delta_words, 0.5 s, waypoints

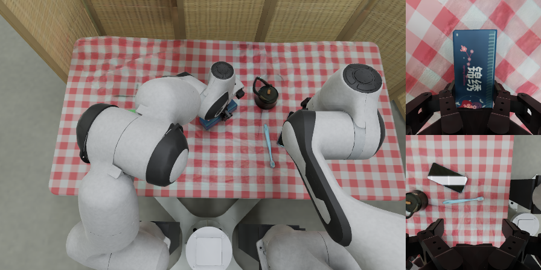R 293 776 255, 1 100 1, -2 1 -100, 85. L 64 1057 431, 1 100 -1, 60 -1 -80, 48. Camera 1092, 0 95 30, 100 0 0

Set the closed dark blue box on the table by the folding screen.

L right 6 away 8 tipleft 1 close 40
